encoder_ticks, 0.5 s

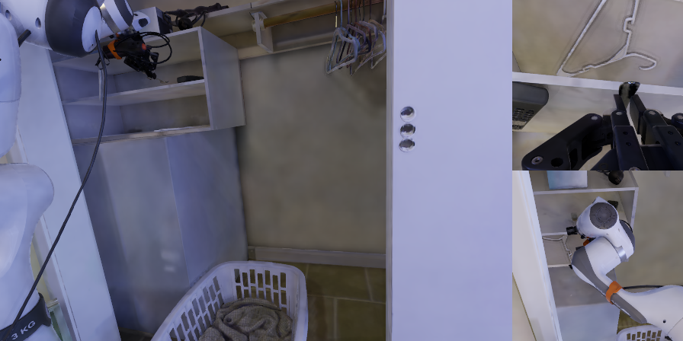R joints 120 -30 -63 -97 -44 127 24, 533 401 1041, 56 46 -69, -63 78 1, 12. Camera 63 -589 835, 69 69 -20, 69 -72 -10
3408,1710,1336,945,1551,3492,2321,12

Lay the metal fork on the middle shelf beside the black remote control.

3633,1852,1042,1073,1596,3520,2391,0
